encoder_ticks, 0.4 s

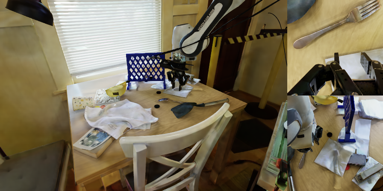R joints -4 23 8 -124 -6 149 98, 569 43 72, 2 1 -100, 100 4 2, 44. Camera 132 741 470, 64 -60 -48, -71 -70 -6
2004,2315,2136,633,1975,3747,3157,44

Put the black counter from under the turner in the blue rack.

2050,2445,2102,855,1986,3639,3317,43
